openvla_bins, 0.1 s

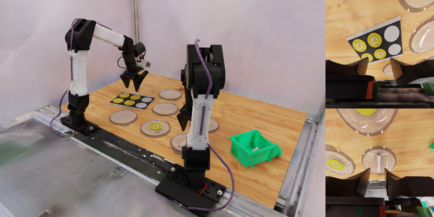R 110 86 995, 13 78 61, 75 32 -57, 47. L -164 -118 1310, 18 74 65, 77 30 -56, 74. Camera 621, 0 -87 -49

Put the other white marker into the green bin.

128 128 128 127 128 127 140 128 128 128 128 128 128 222
